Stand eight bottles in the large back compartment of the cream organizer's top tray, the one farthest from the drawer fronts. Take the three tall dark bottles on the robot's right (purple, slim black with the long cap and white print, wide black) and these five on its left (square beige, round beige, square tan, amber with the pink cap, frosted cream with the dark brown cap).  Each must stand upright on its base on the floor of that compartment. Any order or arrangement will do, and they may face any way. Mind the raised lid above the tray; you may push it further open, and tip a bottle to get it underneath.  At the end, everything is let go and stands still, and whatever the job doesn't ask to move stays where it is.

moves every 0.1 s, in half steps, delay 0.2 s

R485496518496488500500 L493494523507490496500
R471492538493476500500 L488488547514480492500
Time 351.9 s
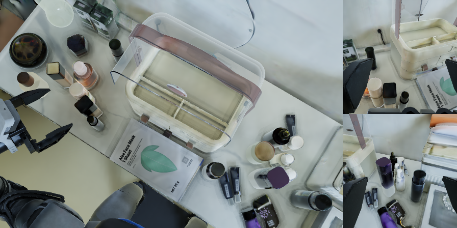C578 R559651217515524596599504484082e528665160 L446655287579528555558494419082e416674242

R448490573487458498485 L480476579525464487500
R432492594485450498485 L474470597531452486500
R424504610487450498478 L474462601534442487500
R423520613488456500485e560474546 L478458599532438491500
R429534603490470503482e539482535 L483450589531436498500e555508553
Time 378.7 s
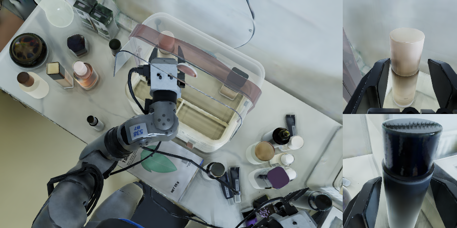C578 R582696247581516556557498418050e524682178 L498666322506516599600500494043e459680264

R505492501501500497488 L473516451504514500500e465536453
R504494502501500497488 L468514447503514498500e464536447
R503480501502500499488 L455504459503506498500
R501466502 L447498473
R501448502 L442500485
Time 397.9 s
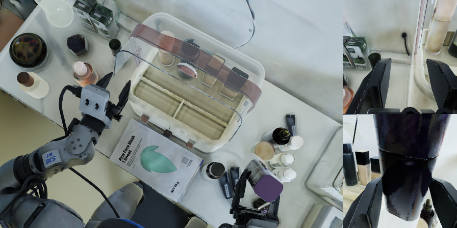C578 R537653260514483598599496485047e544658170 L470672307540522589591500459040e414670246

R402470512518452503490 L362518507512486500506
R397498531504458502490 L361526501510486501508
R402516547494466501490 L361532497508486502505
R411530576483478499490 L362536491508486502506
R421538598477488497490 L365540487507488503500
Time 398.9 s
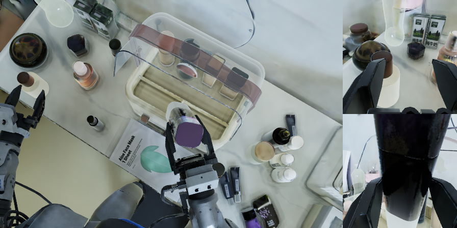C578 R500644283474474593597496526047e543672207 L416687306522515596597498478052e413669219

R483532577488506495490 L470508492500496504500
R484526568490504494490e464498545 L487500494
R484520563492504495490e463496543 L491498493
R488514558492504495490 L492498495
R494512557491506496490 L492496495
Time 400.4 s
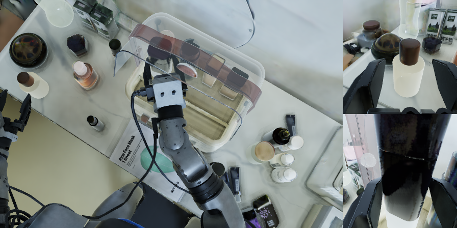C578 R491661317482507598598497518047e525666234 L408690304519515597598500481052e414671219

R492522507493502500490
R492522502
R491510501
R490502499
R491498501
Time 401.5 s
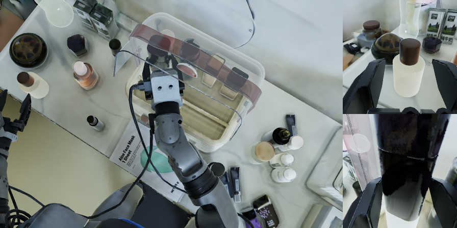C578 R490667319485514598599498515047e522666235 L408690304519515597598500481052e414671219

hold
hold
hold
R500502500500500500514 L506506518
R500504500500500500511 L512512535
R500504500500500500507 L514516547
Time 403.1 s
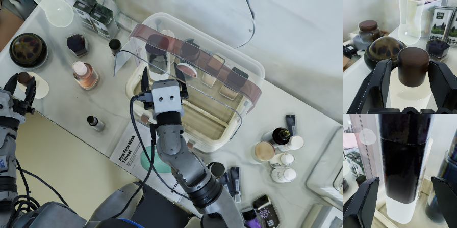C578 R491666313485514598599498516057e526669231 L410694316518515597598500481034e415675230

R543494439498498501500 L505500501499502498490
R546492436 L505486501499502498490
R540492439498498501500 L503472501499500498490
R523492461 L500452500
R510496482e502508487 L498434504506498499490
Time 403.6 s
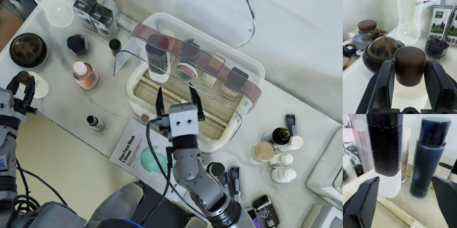C578 R499666301484515598599497517057e534672223 L411694316519517597598501480029e415674230

R502500496e493508497 L500444504508500498490
R506502499 L499466505506500499490
R509502499 L498482504
R506502499 L495486503
R504504500 L494488501
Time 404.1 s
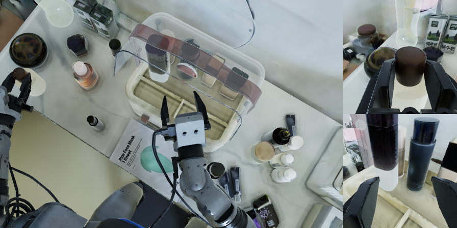C578 R501665298483515597598498517057e536673220 L412687316520517596598501480029e412671228

R503502501 L495488503
R503502501 L497490502
L498492501
L498494501
hold
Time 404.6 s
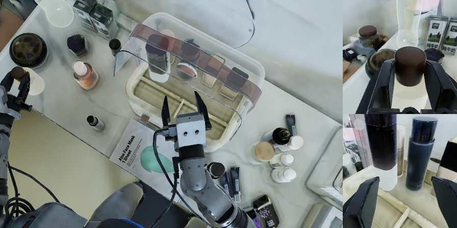C578 R501665298483515597599498517057e536673219 L411686316519516597598501480029e412671228

hold
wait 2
R513498478 L526482489502510499490
R528498458 L551464479505518497490
R543494428501500502500 L587440467510532497490
R548492413501500502500 L608428459510540494490
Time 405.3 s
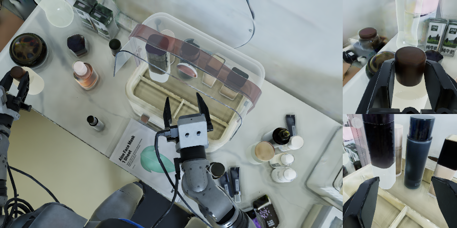C578 R503666296484516598599498516057e537673217 L413684315521515597598501478029e411670227

R549494406503502501500 L620418452512544493490
R545498408 L621416449512544493490
R537510417507502503500 L617418447514542492490
R532520428508504502500 L614422446513540490490e500498493
R523526440510506501500 L617422442513542487490e503506501
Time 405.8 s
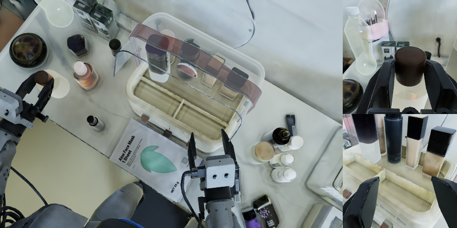C578 R516669277488518598599499513057e543673195 L435667307549506587587502451029e409664222

R519532447508506498500 L619424438513542487490
R510538450508506498500 L622440439512542488490
R506546448505508497500 L626454442509542488490
R500556444503508498500 L618472460503536489490
R494558443503510498500 L613486475499530491490
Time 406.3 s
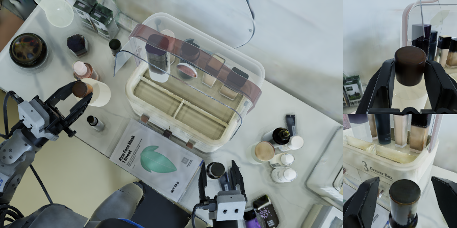C578 R521678264494516599600500506057e537671173 L462650295574491567567504426029e409664226

R489556446502510499500 L605498500495516496490
R486552450502510499500 L600506515491506501490
R488532468 L590520523490498506490
R489514486 L582530524486494508490
R487504494 L571540525484492512490
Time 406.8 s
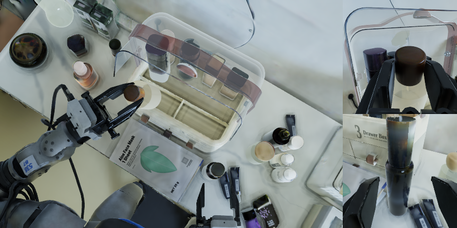C578 R522690253503515599600497497057e528669163 L487643292584484552553504415029e412666246

R488504495499498505500 L568540520485492514490
R490504494499498505500 L572540520484492516490
R491504496499498505500 L578538518487492517490
R493502497 L586542516484490521490
R495502496 L591548516483490522490
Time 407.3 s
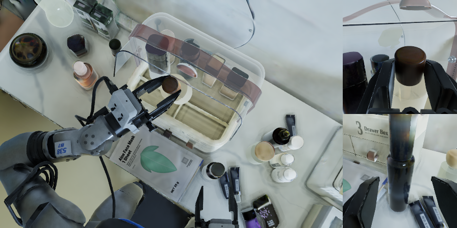C578 R521690252503514599600497497057e527668162 L503645296582491556556502417029e425666264

R496502498 L587552509486490523490
L577556505488490523490
L561552501493492520490
L548542499498494515490
L537534496499494510490
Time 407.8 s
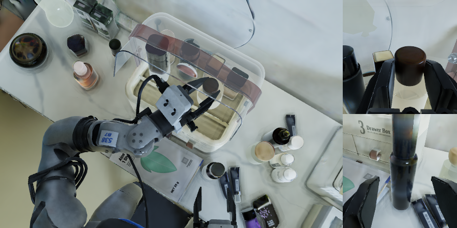C578 R521691251503515599600498498057e527668161 L521654297579508560561498421029e445669274

L537522492500496507490
L532518491501498506490
L527518491503500505490
L518520494505500504490
L512520493505500501490
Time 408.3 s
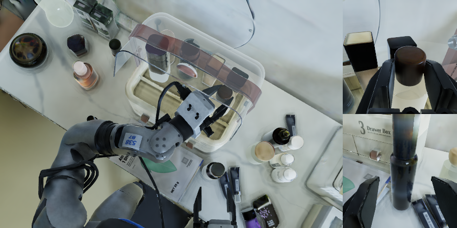C578 R520691252503514599600498498057e527668161 L528663296576517562564499423029e453671273

L509508495506500499490
L509496492506502499490
L509496492505504501490
L509496492505504501490
L509496492505504501490
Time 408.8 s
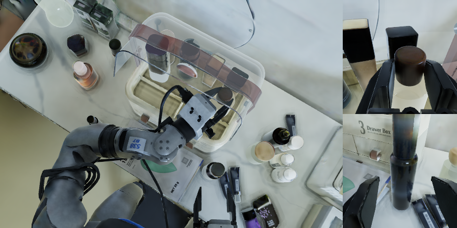C578 R520691252503515599600498498057e527668161 L528666296575517564565499424029e453673271

L509496492
L507496496
L505496497
L502496499
hold
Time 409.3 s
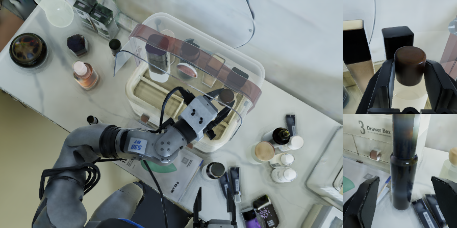C578 R520691252503515599600498498057e527668161 L529666295576517563564501423029e454673271

hold
hold
R501506521 L501498502502500499514
R502514538 L500498500500500500510
R503520552 L500498500499500498507
R503526552
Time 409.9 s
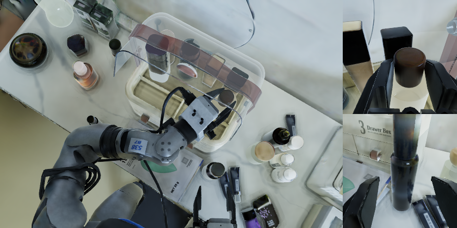C578 R520691253502514599600498498057e527669163 L529666295576516563564502423036e454673271

R501522541
R502518531
R501512518 L490502492
R503508512 L478500483
R501504506500500500488 L469496479
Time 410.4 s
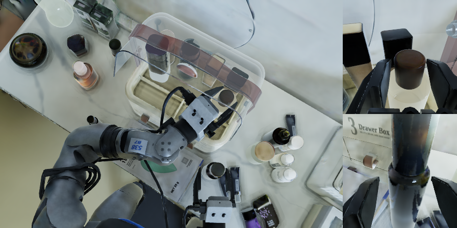C578 R521694263502515599600498498057e528676171 L529666295576516563564501423039e454673271

R501502506501500502488 L466494478
R500500504501500502473 L456494489
R500498504501500502479 L445494498
R499496503503500501488 L427492511500502500500
R499496503503500501488 L417490512
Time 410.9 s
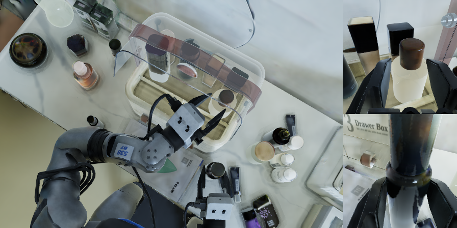C578 R521695264502516599600498498039e528677172 L522665292576516563564501423039e447674270

R501482502502502499488 L422486514
R501468502 L437482512501502495500
R501450502 L466484509501502495500
R504438502 L484488505
R503454501 L498492501
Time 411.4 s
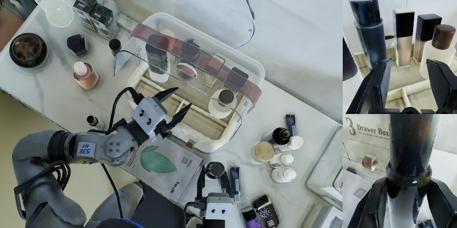C578 R521693264502516599600499498039e528677172 L505665295576517563564502423039e429669266

R501474502e497500499
R503490501 L497504502
R503492501 L498504504
R504494500 L499502503
R503494501
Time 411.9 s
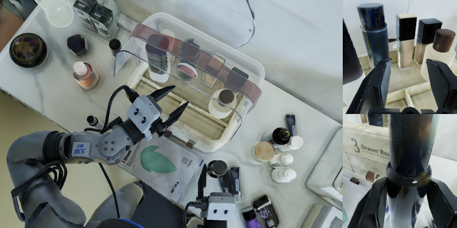C578 R521687264503516599600499497039e529676172 L504664295576516562563501422039e427668266

R503494501
R502496499
hold
hold
hold
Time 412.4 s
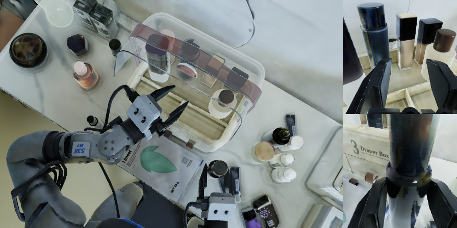C578 R521686264503516599600498497038e530676172 L504664296576516563563501423039e427668266

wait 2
R502480499500490500490 L481502504
R503462498500482500490 L463502508
R492442502501474502490 L450496514502498496500
R480432510503470505490 L451484515504498491500
R465428516503466505490 L450486518505500492500
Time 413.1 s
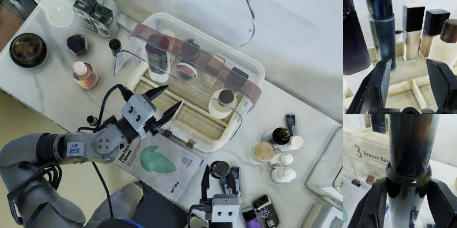C578 R521682264497515599600497504039e533674172 L500666296575519563564501423039e423666263

R457432518500464504490 L449484523508500493500
R451436520500464504490 L435490532510500494500
R449440521499466505490 L424492536510500494500
R448440522499468505490 L406498542512500493500
R448440522499470505490 L396500543512500493500
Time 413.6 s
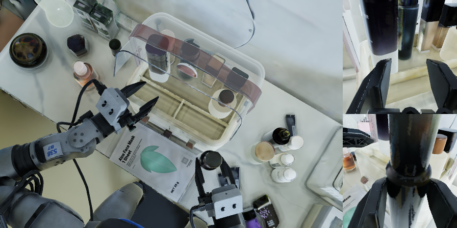C578 R513666267471510595596499530038e543670181 L487669300576519562564498423039e413662252

R454446525499480505490 L391510539513500495506
R461452528500490507490 L395516535511502496506
R471468550500504504490 L388528531510500497508
R480482568501514502490 L378540530508500498505
R495498585500522500490 L384546525507498500500
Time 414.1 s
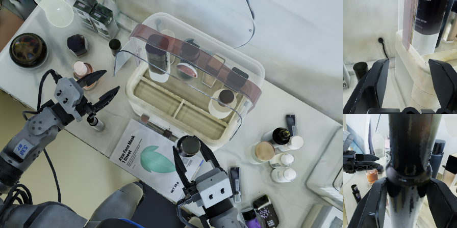C578 R501651272454505589589499546038e548667199 L465673307577512563563497423045e409663240

R506508592501528497490 L396546520505498501500
R517516595500528496490 L415544513
R520516593501528495490 L427544511501498502500e519528512
R523516586500526496490 L443542506e519526512
R519516579500524496490 L449540505499496503500
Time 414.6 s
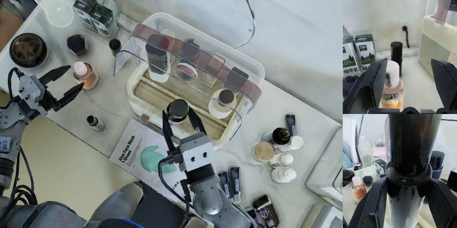C578 R498651289466503594594499534038e543668216 L444682312577507563563499423049e411668239

R518514569498520497490 L466522502
R518514561498516497490 L480512498
R516510551495512496490 L492502495
R513508546493510497490 L493500497
R504508537490508499490 L495500499
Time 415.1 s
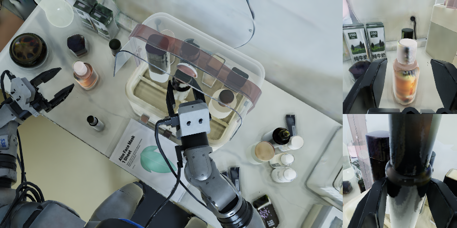C578 R501656304479506598598498521038e537668224 L438688313576508564564499424049e414672241

R500512535487508498490 L496500498
R496518525487506498490
R495522519489506497490
R497524511495504499490
R497524507
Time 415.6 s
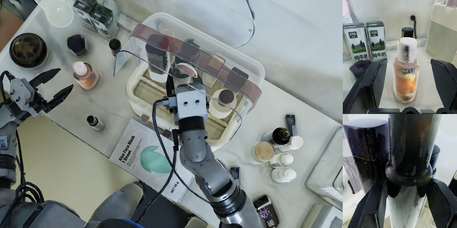C578 R501660311484514598599498516038e534666229 L437688313576508564564500424049e414672241

R500522504
R499520503
R499508503
R499496505
R500494504
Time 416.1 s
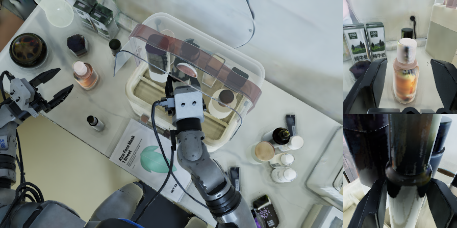C578 R501667311486517598599499515038e532669228 L437688313576508564564500423049e414672241

R500494504
R500494504
R500494504
R500494504
R501494502
R501494502
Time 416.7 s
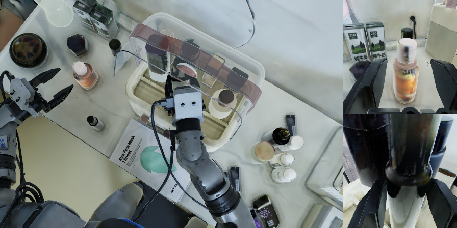C578 R501668311486516598599498515038e532669228 L437688313576508564564500423049e414672241

R501494502
R501494502
hold
hold
hold
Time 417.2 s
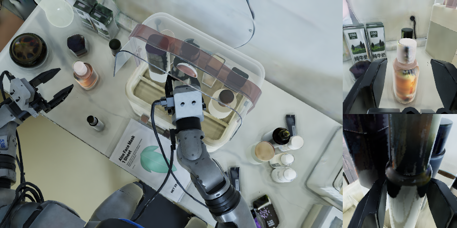C578 R501667311486516598599498515038e532669228 L437688313576508564564500423049e414672241

hold
R500504500500500500514 L514504515
R500506500500500500509 L526508529
R500506500500500500505 L538516536
R499508498 L538524533
R499508498 L531524526
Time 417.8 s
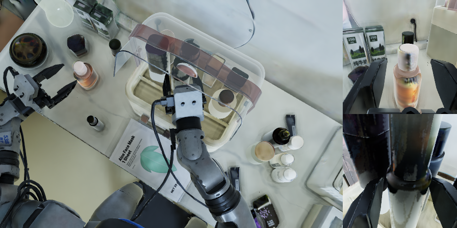C578 R501666312486515598599498515047e532669228 L440687316577507564564501423049e415672244

R499510498 L525520518
R501508483 L515516510
R504506467 L513512506
R507498454 L508510502497500499486
R513496451 L505508501497500499486
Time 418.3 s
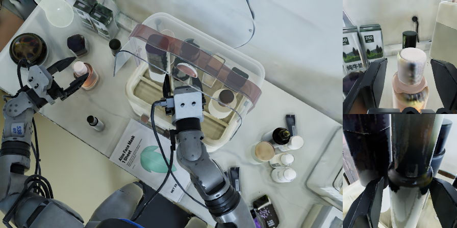C578 R501667310486515598599498514047e533669227 L446690321576508564564501423049e418674248

R526492438 L504506500497500499472
R537490425498500501500 L504504500499500498479
R539490421 L504504500499500498489
R534490424 L504504500499502498489
R521492453 L504490500497502499489
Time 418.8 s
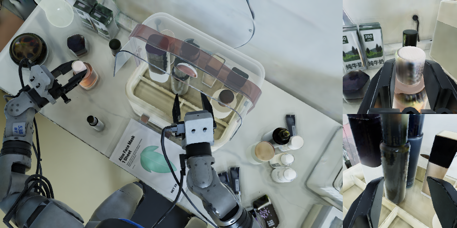C578 R507667297487517598599498514047e538672218 L446691321576508564564500423028e418674249

R508494479 L502474499
R500498496 L502454499
L500434504
L502440508509500495490
R502504499 L502460508509500495490
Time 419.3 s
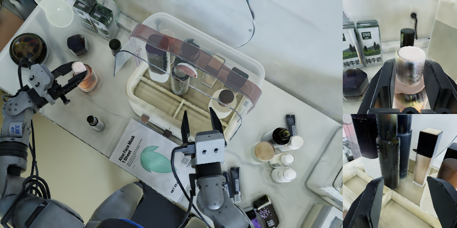C578 R510665290486516598599498515047e542672210 L446689320577512563564498423028e417673248

L500478504507498496490
L499482505505498497490
L499482503505498497490
L498482504504498495490
L499484503
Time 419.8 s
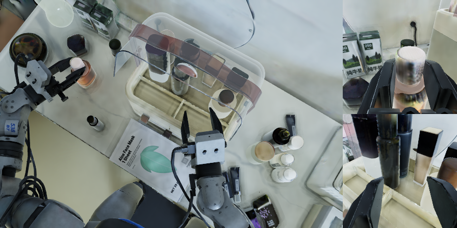C578 R510665290486516598599499515047e542672210 L446685321577511563564499423028e415671247

L499492503
L501496502
hold
hold
hold
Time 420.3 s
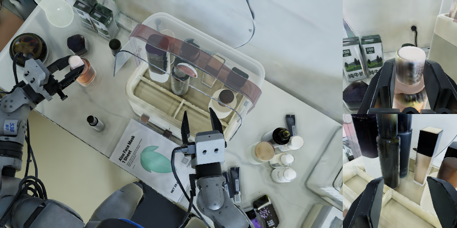C578 R510665290486516598599499515047e543672209 L446683321576509564564499423028e414670247

R514500477 L507478489502504499490
R526502454 L517456478503506498490
R539500425503500501500 L531422458504508495490
R540494411507500503500 L543398447507510491490
R540494407511502503500 L552380434509512488490
R534492412515504502500 L556372430511512487490
R529492424516506500500 L554380426509510488490
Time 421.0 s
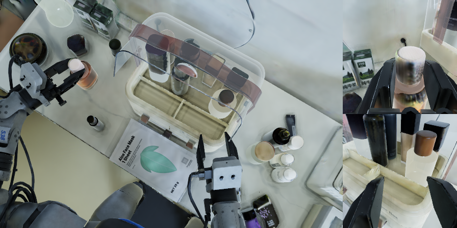C578 R519670276488520597599500512047e545670192 L451670314579506561561499421028e410665241

R527492435517506497500 L551392425509508488490e491488466
R519492449514504496500 L557424424507506489490e499506468
R515494459513504495500 L562450424506506490490
R506490478510502497500 L574476437503506493490
R501492490506500499500 L581488449501506495490
